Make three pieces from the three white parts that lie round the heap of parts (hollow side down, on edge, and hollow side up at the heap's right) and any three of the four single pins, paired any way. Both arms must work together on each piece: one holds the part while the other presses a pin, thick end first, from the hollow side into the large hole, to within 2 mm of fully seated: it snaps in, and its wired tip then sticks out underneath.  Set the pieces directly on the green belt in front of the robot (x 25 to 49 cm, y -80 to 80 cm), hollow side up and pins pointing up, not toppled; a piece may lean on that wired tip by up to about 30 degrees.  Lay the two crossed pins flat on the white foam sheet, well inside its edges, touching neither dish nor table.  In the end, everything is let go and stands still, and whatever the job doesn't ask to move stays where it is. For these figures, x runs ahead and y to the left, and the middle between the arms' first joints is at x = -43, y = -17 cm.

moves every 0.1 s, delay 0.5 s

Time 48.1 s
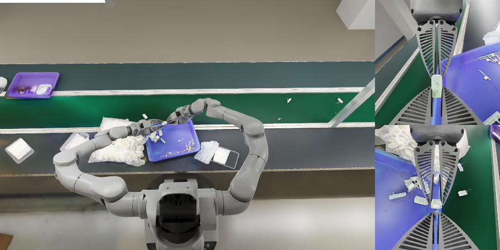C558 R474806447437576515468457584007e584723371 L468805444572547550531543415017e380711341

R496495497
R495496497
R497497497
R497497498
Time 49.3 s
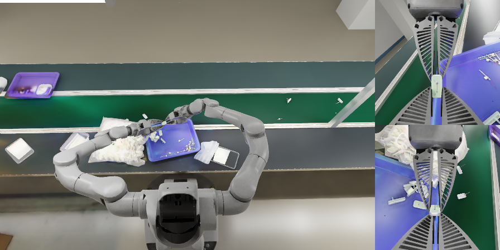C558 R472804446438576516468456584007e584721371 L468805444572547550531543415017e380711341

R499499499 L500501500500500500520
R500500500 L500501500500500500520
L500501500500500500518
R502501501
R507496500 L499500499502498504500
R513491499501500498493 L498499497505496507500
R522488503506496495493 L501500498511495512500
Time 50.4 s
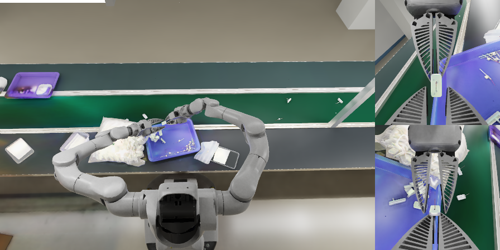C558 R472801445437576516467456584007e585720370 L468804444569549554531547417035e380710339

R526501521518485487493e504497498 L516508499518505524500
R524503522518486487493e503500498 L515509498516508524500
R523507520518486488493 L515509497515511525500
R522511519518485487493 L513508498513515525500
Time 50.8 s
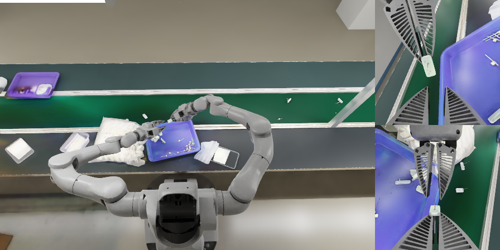C558 R483799449444580521452448571007e589715369 L470806444553551567521569431023e379709338

R520508520518485487493 L512505500511517524500
R518508520518485487493 L508503502509518524500
R517509519518485487493 L507501502508520524500e510482510
R517510519517485488493 L506499502507522522500e506478506
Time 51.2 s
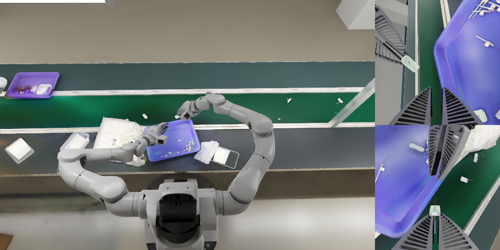C558 R494801459454582534427444539007e591713369 L475811444541550576483586452019e385711347

R517511521518485488493 L502504498504523521500
R519513522518485487493 L501501499503524520500
R518514521518486488493 L501498500504525520500
R518518520517486488493e503516495 L499498499504526519500
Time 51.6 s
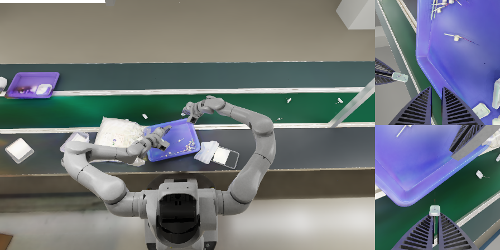C558 R502805468461580546412453507007e592713368 L480814442542556571443578473019e391707354

R518521519517486488493e502520495 L498499498503527519500
R519526516515488490493 L498498497503528518500
R517527514513490491493 L498498497503528517500e521478509
R511525510509493493493 L496499496502528516500e522482509
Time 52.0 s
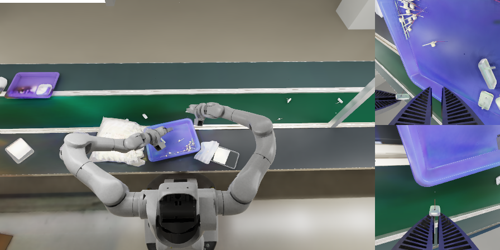C558 R509809477463572558407471476007e593714367 L481817439547567558418558500019e395697357

R507525506506495495493 L494501494502528515500
R504521502503497498493 L495500495503528514500
R502517500501498499493 L494500494503529514500
R500510499 L494499494504529513500
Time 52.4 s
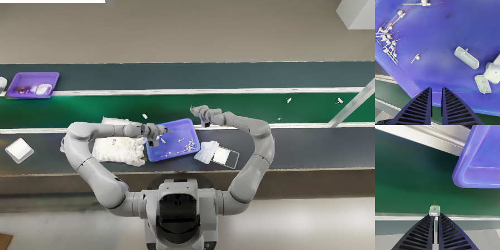C558 R516817485462564567411493455007e593720366 L480818437548577541413536535019e403686361

R500505499 L494499494504529512500
R500503499 L495499494505529511500
R500502499 L495499495505529511500
R500502499 L496498495505530509500
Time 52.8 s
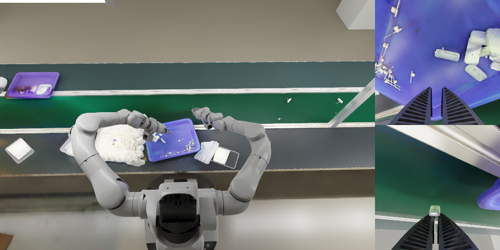C558 R518824487461561569413500451007e592725365 L478819433545586523430518569019e413681365

R500502499 L496497495505530508500
R500502499 L497497494505530507500
L497497493505530507500
L497498493504529506500
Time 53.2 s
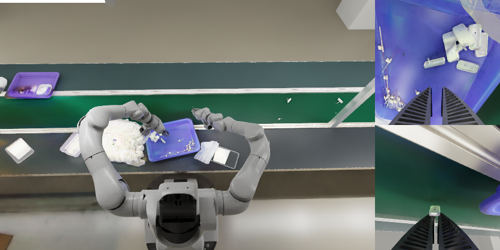C558 R518825487461561569413500451007e591726365 L475819430537592510462505592019e423677367

L497498493503529505500e509502502
L497499493503529505500e508504502
L498501492502528504500
L499502492501525503500
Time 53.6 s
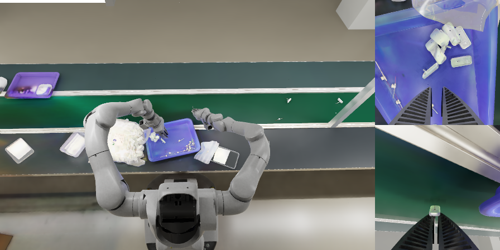C558 R518826486461561569413500451007e591727365 L472819427529596502505497600019e430676369

L498504492500523503500
L498505492499518503500
L499506493499514503500
L500507495499510502500
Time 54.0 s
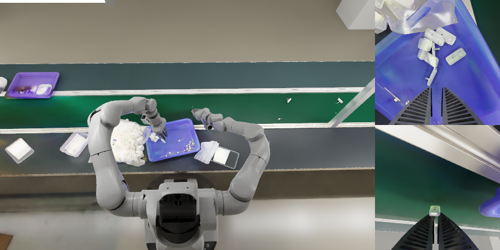C558 R518826486461561569413500451007e591727365 L470818424520598495544495589019e434677369

L501507497499507501500
L501505498500503501500e510504501
L501502498e508500500
L503499500
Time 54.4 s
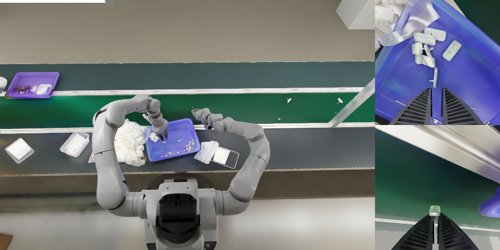C558 R518826486461561569413500451007e591727365 L469820422514599490566498575019e438680371

L502499500
hold
hold
R500502500 L502505499
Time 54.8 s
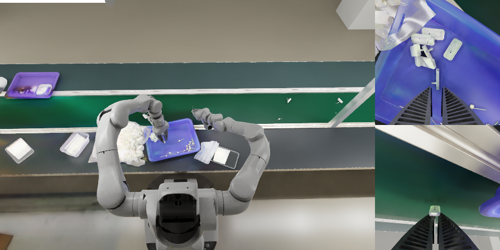C558 R518826486461561569413500451007e591727365 L469822421512599489570500571019e440682371

R500504500 L502511498
R500505500 L501514497
R500504500 L500514498
L499511499
L498508500
R500499500500500500520 L498505501
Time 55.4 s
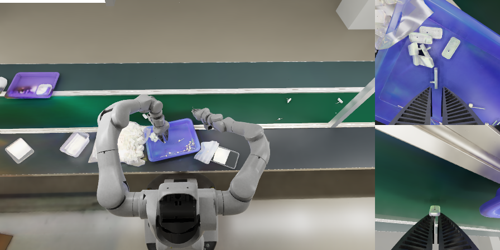C558 R518826487461561569413500451007e591727365 L470823421513599489570499571019e441682372

R500499500500500500520 L498504501
R500500500500500500517 L498503501
L498502501
R501491495498501501500 L498502501500500500481
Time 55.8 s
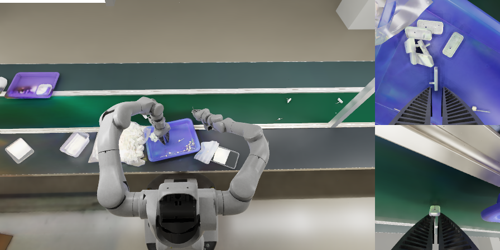C558 R518827486461561569413500451007e591728365 L471827420513599489570499571019e442685372

R501483490496501502500 L498502501500500500482
R502477486490503503500 L499501500500500500495
R501476481485505505500
R496475477480508505493 L499494500499498500500
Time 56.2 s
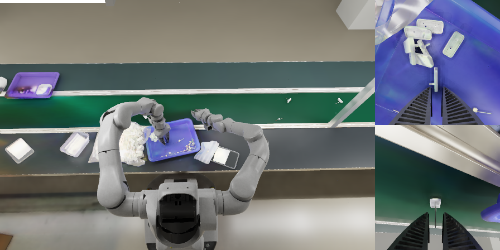C558 R518827486461561569413500451025e591726365 L471827420513599489570499571019e442685372

R493478473477510505493 L499488500499496500496
R490481471476511503495 L500484502498488498496
R491484471476513502500 L500483503496482497496
R489487470477514500500 L497485504494476497496
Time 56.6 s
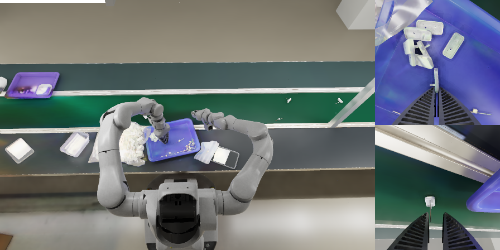C558 R518822479461569561411489455026e593720366 L470828420513599489570499571005e441685372

R489490470479515498500 L498486505493473496496
R486492470480517497500e476501512 L497489505492471495496
R485494470481519496500e475505510 L496490506491471495496
R486503467482521495500 L495492506490470495496
